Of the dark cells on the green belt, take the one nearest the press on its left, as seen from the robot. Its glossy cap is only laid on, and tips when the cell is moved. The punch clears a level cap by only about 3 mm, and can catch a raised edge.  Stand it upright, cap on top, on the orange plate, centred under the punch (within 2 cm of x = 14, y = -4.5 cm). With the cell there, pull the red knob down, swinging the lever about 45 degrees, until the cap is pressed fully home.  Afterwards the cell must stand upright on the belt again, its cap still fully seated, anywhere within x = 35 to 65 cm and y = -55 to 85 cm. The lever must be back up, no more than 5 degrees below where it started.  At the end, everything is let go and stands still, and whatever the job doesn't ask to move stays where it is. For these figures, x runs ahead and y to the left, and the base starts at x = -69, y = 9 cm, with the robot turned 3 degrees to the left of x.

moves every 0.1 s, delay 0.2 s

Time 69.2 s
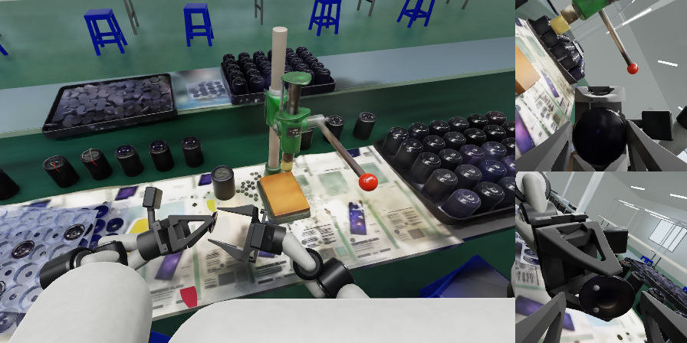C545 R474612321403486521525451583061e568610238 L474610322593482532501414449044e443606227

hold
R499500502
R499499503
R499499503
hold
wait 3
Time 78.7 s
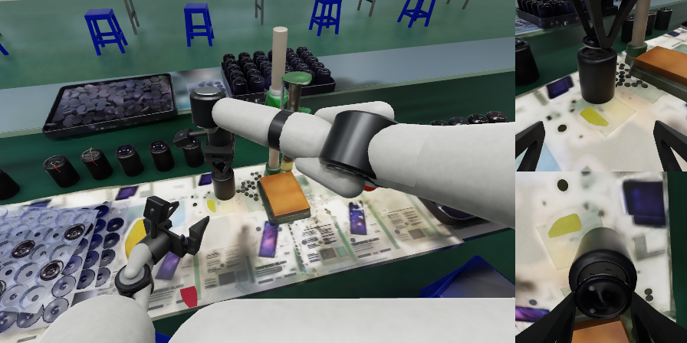C545 R474622370497600499504501600044e527550305 L458627340547519586588500452089e458606211

R501503499
R502504499
R501504499
R500502499
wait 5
R500503499
R500504499
R500505499
R500506499
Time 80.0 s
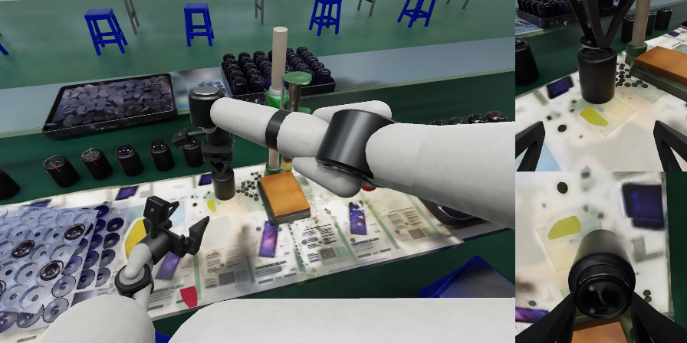C545 R473622370497600499503501600044e526549305 L458627340547519586588500452089e458606211

R500504500
R501503500
hold
R501502501
hold
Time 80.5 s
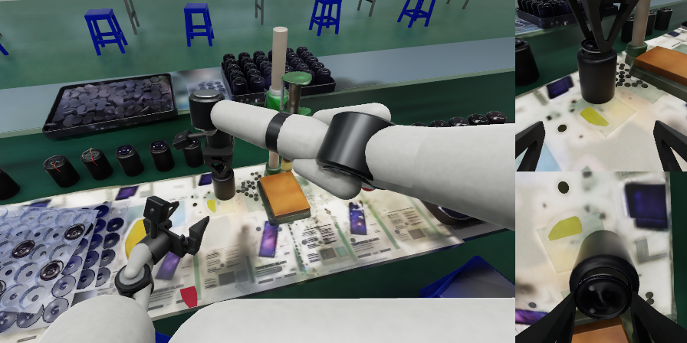C545 R474623370497600499503501600044e526550305 L458627340547519586588500452089e458606211

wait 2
R499502500
R498503500
R499503500
R500504500
R501505500
R502505500
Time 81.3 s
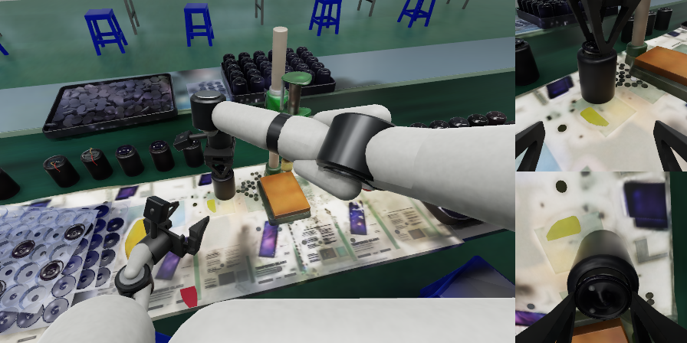C545 R474624370497600499503501600044e527550305 L458627340547519586588500452089e458606211

R503505500
R502505500
R503506500
R503506500
R503506500
